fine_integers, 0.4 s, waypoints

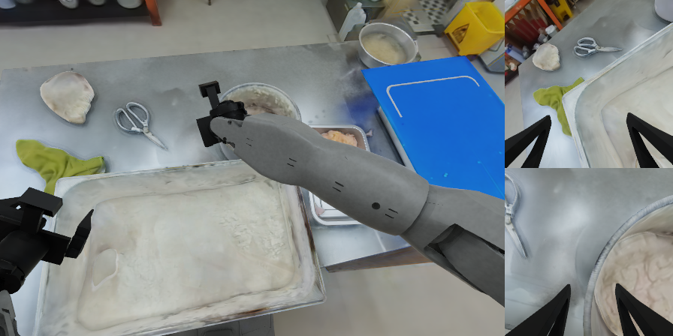R 663 -53 108, 48 15 -87, 30 -95 0, 53. L 451 239 190, 79 -3 -62, -34 -85 -39, 89. Camera 321 -70 663, 37 -11 -92, -8 -99 8
66272,-5256,10817,-29295,-4449,-7835,5294,45093,23927,18994,-25468,7398,-12522,8913

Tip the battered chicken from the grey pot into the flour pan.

66099,-4909,9870,-29250,-4525,-7834,5402,45094,23900,18993,-25469,7404,-12525,8890
